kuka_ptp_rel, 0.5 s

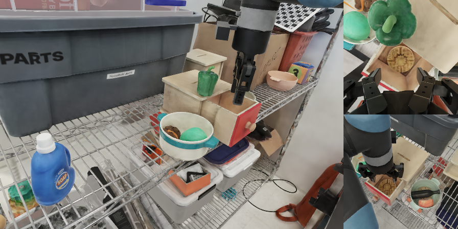R joints -201 -60 99 -129 -90 -61, 622 -98 122, -1 0 -100, 64 -77 -1, 62. Camera 360 371 346, 62 -60 -51, -65 -75 9

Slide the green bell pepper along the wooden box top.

PTP_REL {A1 0.07, A2 -0.85, A3 -1.87, A4 2.05, A5 2.88, A6 -5.17}
